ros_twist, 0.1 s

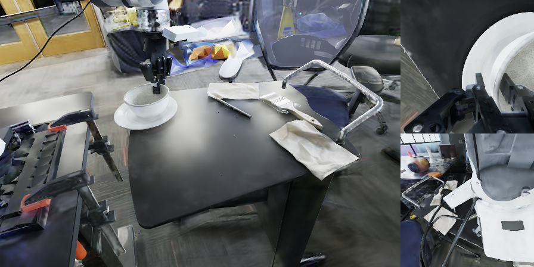R 388 258 51, -14 -16 -98, -66 -72 21, 27. Camera 334 -423 388, 19 76 -62, 95 -30 -9

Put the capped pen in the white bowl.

twist: {linear: {x: 0.003, y: 0.001, z: 0.023}, angular: {x: 0.00, y: 0.00, z: 0.00}}
gripper: {position: 0.031}
